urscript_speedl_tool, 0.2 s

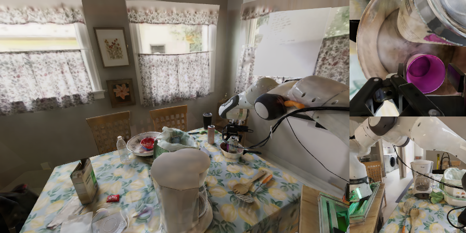R 377 616 912, -13 98 -16, -97 -10 22, 63. Camera 663, -2 36 93, 100 7 0

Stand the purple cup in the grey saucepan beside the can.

speedl(in_tool([-0.003, 0.002, -0.086, 0.00, 0.00, 0.00]), a=5)
rq_move(75)
